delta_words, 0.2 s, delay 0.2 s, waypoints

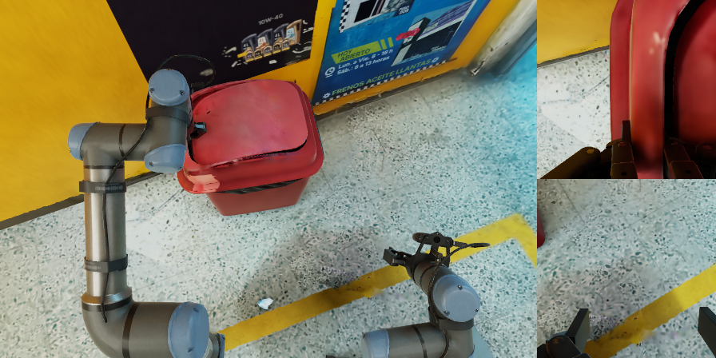R 383 967 179, 8 89 46, 99 0 -17, 88. L -238 853 472, -14 98 16, 98 11 18, 20. Camera 1381, 0 92 38, 100 0 0

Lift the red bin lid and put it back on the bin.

L left 15 up 31 near 27 tipaway 0 close 19
